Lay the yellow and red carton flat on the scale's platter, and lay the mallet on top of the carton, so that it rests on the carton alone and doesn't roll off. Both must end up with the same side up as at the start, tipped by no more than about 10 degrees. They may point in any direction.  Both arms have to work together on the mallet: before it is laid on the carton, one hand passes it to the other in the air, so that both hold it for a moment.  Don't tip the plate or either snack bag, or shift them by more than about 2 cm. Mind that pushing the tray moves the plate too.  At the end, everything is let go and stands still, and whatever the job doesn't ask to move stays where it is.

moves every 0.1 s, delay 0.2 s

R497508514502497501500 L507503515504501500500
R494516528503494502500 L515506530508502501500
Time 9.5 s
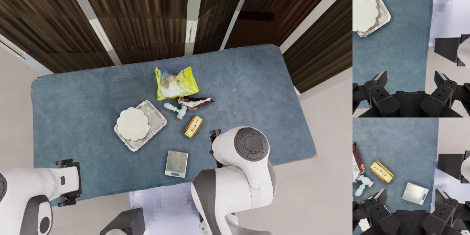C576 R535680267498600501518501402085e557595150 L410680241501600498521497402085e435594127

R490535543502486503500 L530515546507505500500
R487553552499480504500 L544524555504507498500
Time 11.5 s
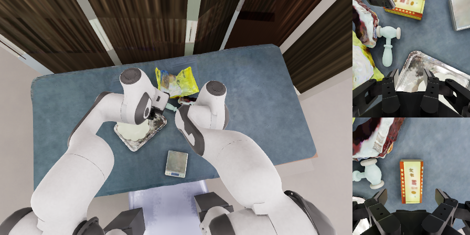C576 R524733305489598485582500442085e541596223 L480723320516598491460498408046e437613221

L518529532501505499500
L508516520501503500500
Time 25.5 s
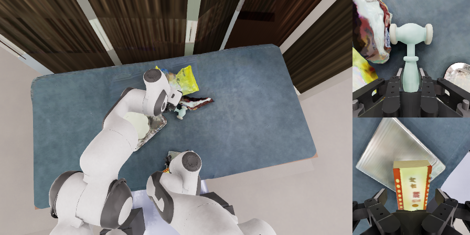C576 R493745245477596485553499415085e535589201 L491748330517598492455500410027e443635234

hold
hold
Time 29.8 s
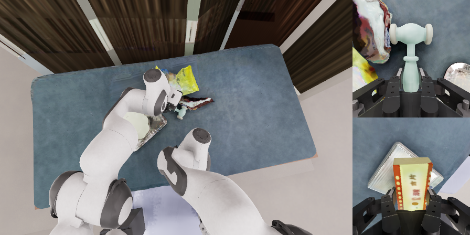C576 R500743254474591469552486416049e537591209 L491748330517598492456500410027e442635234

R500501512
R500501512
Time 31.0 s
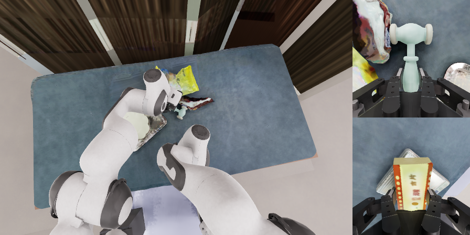C576 R500744257475592469553486416049e536592211 L491748330517598492456500410027e442635234

R500498499
R500498499
R500498499
R500498499
R500499499500501500536 L499490495498501501490
R500500499499501500536 L498480489495501501490
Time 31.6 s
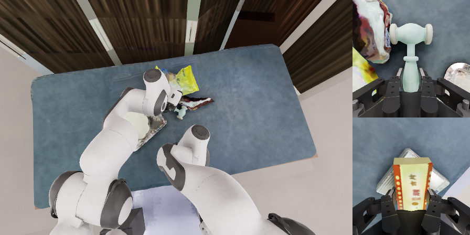C576 R500744257475592469553486416049e536592211 L491748330517598492456500410027e442635234

R500499499499501500536 L493460488499494500490
R500499499500501500528 L489442490503486500490
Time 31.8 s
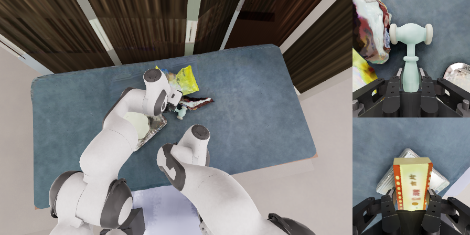C576 R500744257475592469553486416060e536592211 L491747329517598489455498410027e442634234

R502487497498500501520 L477437475505475499490
R504476494496500502512 L467440459506467500490
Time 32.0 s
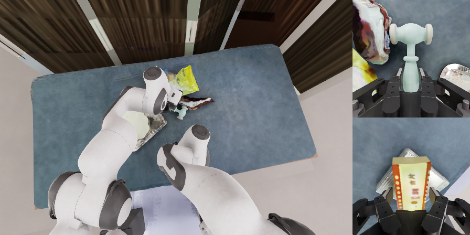C576 R500744257475592469552486416073e536591211 L491742329518598490459498409027e442631232

R504456509499500504500 L457453441505462500490
R502440525504501507500 L450466429503459501490
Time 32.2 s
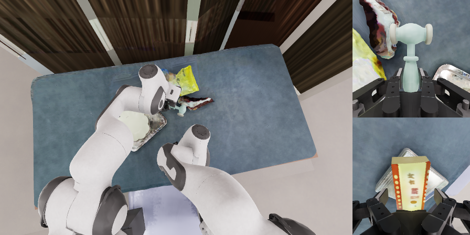C576 R500742256475591467553485417085e538591210 L489733328521598495473501404027e440622228

R494430543506502511500 L447475421502458502490
R486427553506502513500 L446479419502457502490
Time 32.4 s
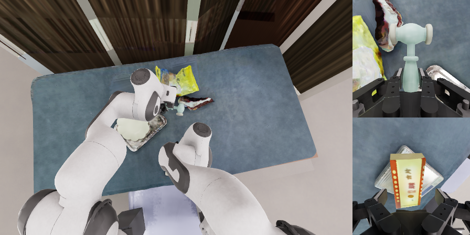C576 R501736258473590467554486417085e541589206 L484727321522598500493502400027e438613220

R478431559502501513500 L446480418502459501490
R473438562499500511500 L446480418503460501490
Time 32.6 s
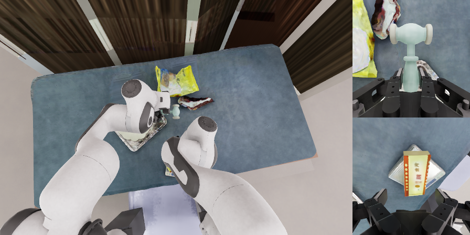C576 R499725266466590471553493416085e545588201 L477725311521598504514501401027e436604211

R467449564496499509500 L451481427503468501490
R462459566495499508500 L458482435504475501490
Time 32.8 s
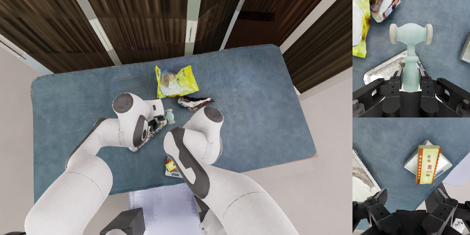C576 R495711277459587472553498416085e547588200 L469723299519598507537500407027e435597200

R461484560497501506500 L472487451502485501490
R462506553499502504500 L484493463500491501490
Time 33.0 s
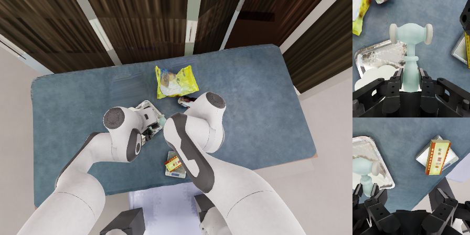C576 R491702285456585471554499416085e545588203 L463721290517598509547500412027e433593192

R471517535499502502500 L491495478500495500490
R479518520 L495497488501497500490
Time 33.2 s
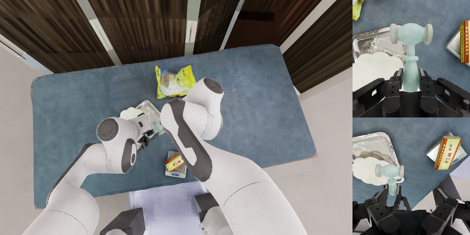C576 R488701291455585472553501415085e543589207 L461721286516598509550499413027e433591188

R484513512 L496497494
R487507508 L497496496
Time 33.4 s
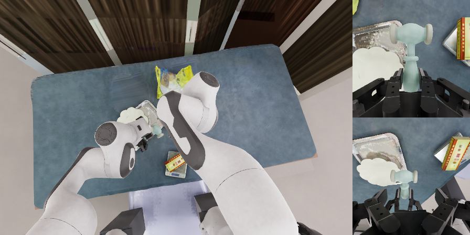C576 R485704294455585471553499415085e541591211 L461721284516598508551499414027e433591187

R488503507 L497496496
R491502505 L497496496
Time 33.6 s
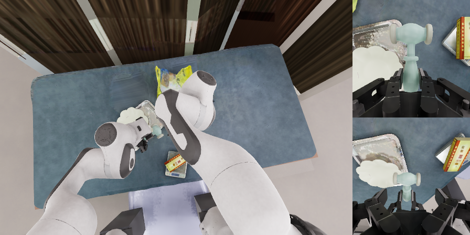C576 R485705295455584471553499415085e540592213 L461721284516598508551499414027e433590186

R494503503 L497496497
R497504502 L498496498
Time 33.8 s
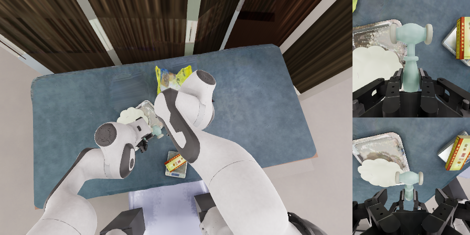C576 R483704296454584471553499415085e539592213 L461721283516598508551499414027e433590186

R500503502 L499497499
R502502501
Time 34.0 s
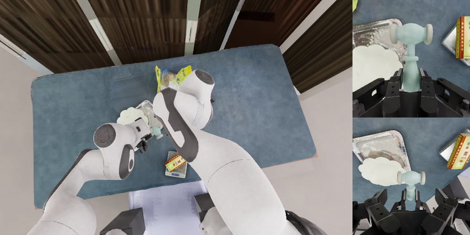C576 R482705296454584471552499415085e539592214 L460720283516598509552500415027e433590185

R502500501
hold
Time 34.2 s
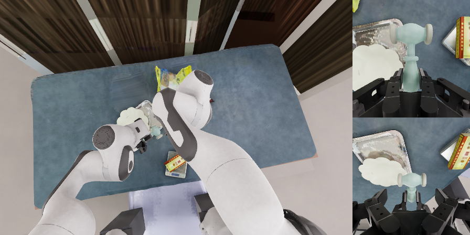C576 R482705296454584471552499415085e539592214 L460719282516598510552500415027e433590184

hold
hold
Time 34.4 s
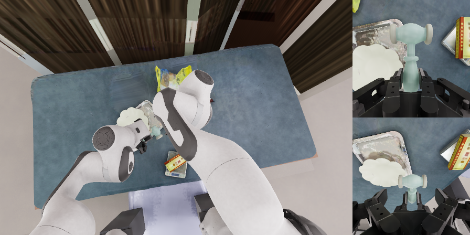C576 R482705297454584471552499415085e539592214 L460719282516598510552500415027e433590184

hold
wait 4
R497512501501502501500
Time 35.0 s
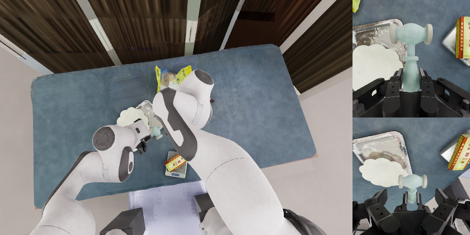C576 R482705297454584472552500415085e539592214 L460719282516598510552500415027e433590184

R493525504503503502500
R487538498502502502500
R484548490500501502500
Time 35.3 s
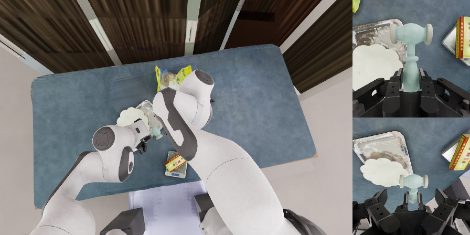C576 R481706298452584474551502414085e538593215 L460719282516598510552500415027e433590184

R484543487
R486534488
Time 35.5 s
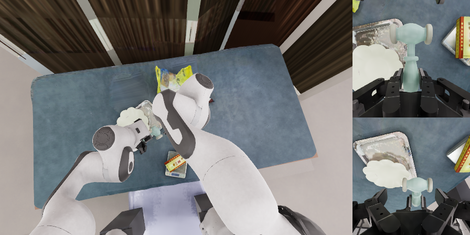C576 R479714297450583475550504413085e536594218 L460720282516598510552500415027e433590184

R490519487497499500500
R491507484495498501500 L502499502
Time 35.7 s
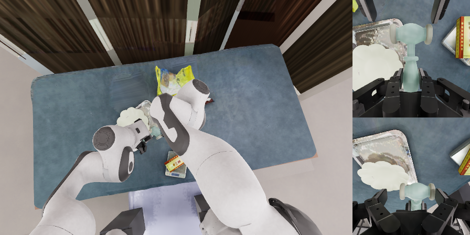C576 R477719295451583474550503414085e534595219 L460720282516598510553500415027e433590184

R493503485496498501500 L503496503
R493501486496498501500 L503496503
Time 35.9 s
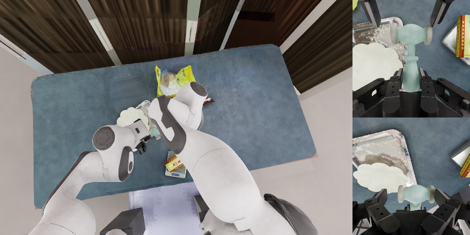C576 R477720295451583473551502414085e534596220 L459721282516598510553500415027e433590185

R494501487496498501500 L503496503
R494501487496499501500 L502497501
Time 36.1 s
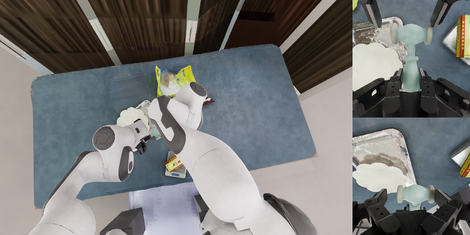C576 R477720294451583473551502414085e534596220 L460720282516598510553500415027e433590185

R494501488496499501500 L502498499
R495501489497499501500 L501500498
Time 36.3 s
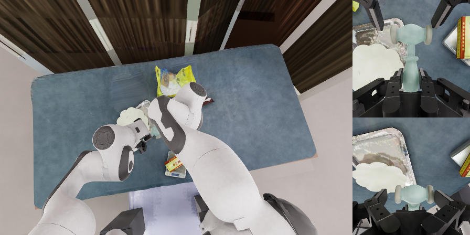C576 R476720294451583472551502414085e534596220 L460720283516598511553500415027e433590185

R496501491 L501500497
R500501496 L499502496
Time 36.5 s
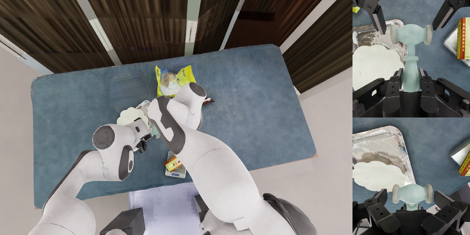C576 R475720292451582471552501414085e534596220 L460719284516598511552501415027e433590185

R503500500 L497502496
R504499503 L497502496
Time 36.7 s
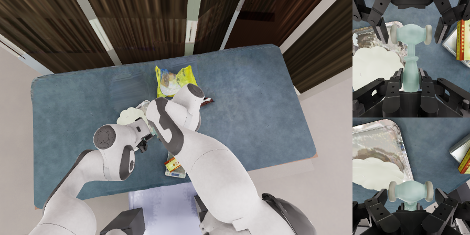C576 R474720291451582470552500415084e534596220 L461719284516598511552501415027e433590185

R503499503 L497502496
R502499502 L497502496
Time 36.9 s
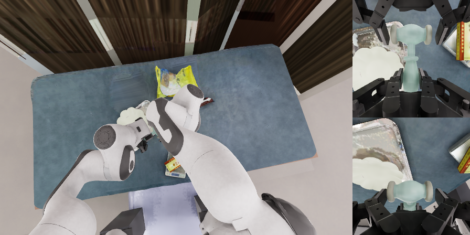C576 R475720291451582470552500415084e534596220 L461719284516598511552501415027e433590185

R501499501 L497501497
L497500498
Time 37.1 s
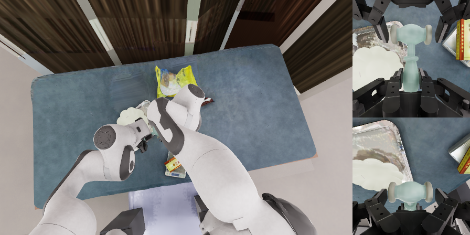C576 R475720291450582470552500414084e534596220 L461720283516598511552500415027e433590185

L497499499
L498499500
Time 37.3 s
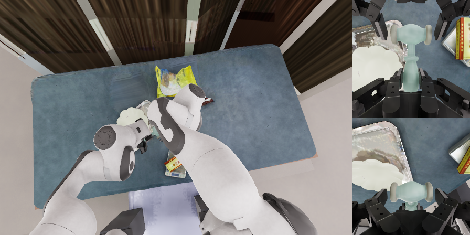C576 R475720291450582470552500414084e534596220 L461720283516598510552500415027e433590185

L498499500
L498499500
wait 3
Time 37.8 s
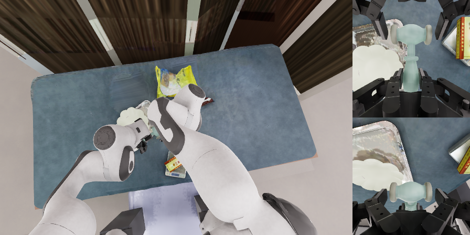C576 R475720291450581470552500414084e534596220 L460720283516598510552500415027e433590184

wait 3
R500499501500500500460
R500499501500500500460
R500499500500500500460
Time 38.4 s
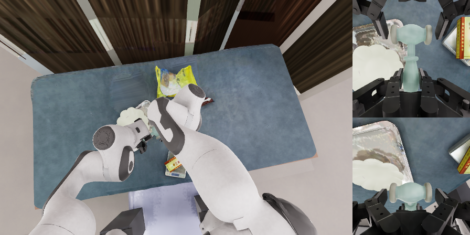C576 R475720291450582470552500414081e534596220 L460720283516598510552500415027e433590184

R500499500500500500460
R500500500500500500460
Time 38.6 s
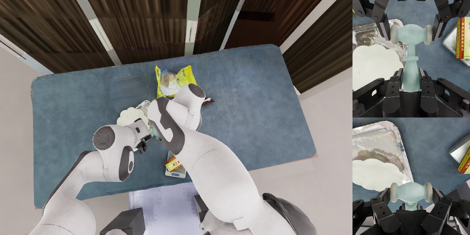C576 R475720291450581470552500414066e534596220 L460720283516598510553500415027e433590184

R500500500500500500460
R500500500500500500460
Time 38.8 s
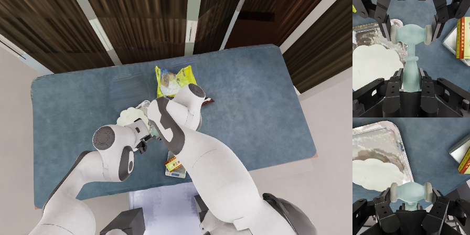C576 R475720291450581470552500414066e534596220 L460720283516598510553500415027e433590184

hold
hold
